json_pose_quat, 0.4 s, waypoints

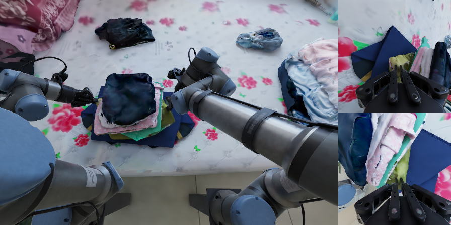R 432 -45 137, -22 43 -88, 49 -73 -48, 9. L 467 333 129, 29 -49 -83, 34 -75 56, 10. Camera 75 -22 762, 47 -3 -88, 0 -100 4
{"right": {"position": [0.432, -0.045, 0.137], "rotation": [0.244, -0.928, -0.276, 0.047], "gripper": 0.009}, "left": {"position": [0.467, 0.333, 0.129], "rotation": [0.281, 0.932, 0.211, 0.090], "gripper": 0.010}}

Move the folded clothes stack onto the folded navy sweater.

{"right": {"position": [0.431, -0.046, 0.124], "rotation": [0.247, -0.928, -0.274, 0.055], "gripper": 0.000}, "left": {"position": [0.467, 0.333, 0.116], "rotation": [0.278, 0.933, 0.214, 0.082], "gripper": 0.000}}
